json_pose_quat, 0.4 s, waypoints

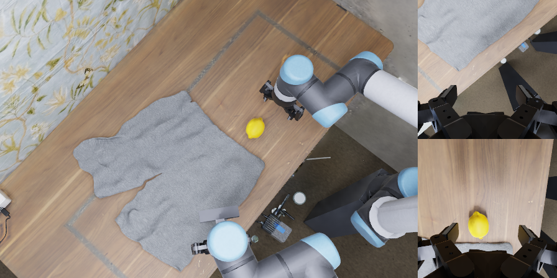R 459 -200 179, 1 -1 -100, -100 2 -1, 85. L 337 244 302, 1 2 -100, -66 -75 -2, 85. Camera 338 292 1412, 17 -22 -96, -77 -63 0
{"right": {"position": [0.459, -0.200, 0.179], "rotation": [0.000, -0.698, 0.716, -0.008], "gripper": 0.085}, "left": {"position": [0.337, 0.244, 0.302], "rotation": [0.010, -0.935, 0.356, -0.003], "gripper": 0.085}}

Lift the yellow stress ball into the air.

{"right": {"position": [0.491, -0.148, 0.076], "rotation": [-0.004, -0.515, 0.857, 0.002]}, "left": {"position": [0.336, 0.244, 0.301]}}
